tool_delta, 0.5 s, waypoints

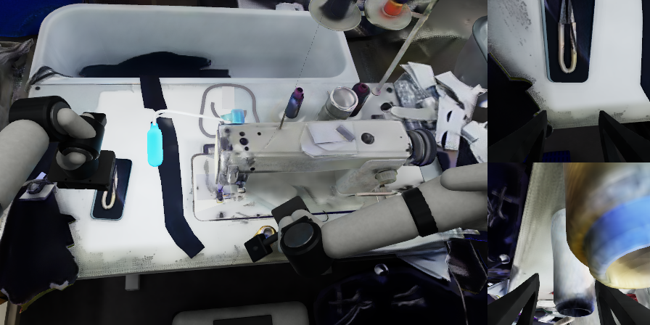R 201 744 202, 31 93 19, -46 -3 89, 49. L -222 685 263, 0 100 -1, 100 0 -3, 44. Camera 827, 9 90 43, 99 -10 0

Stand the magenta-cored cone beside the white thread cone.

R441545368494520502501 L500500500500500500501
